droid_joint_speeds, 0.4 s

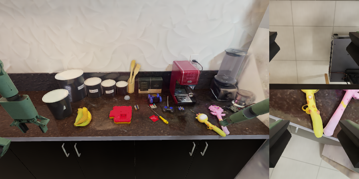R joints 120 -46 -79 -113 46 111 5, 601 -511 161, 53 -6 -85, 28 -93 24, 57. L joints 34 63 -79 -112 -71 143 -65, 505 457 218, 4 1 -100, 0 -100 -1, 75. Torso joints 643. Base. Camera 98 -2 690, 85 0 -53, -1 -100 -1

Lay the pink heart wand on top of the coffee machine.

[-0.48, -0.30, 0.12, 0.44, -0.65, -1.18, 0.27, 0.40, 0.00, 0.00, 0.00, 0.00, 0.00, 0.00, 0.00, 0.00, 0.000, 0.000, 0.000, 0.000]
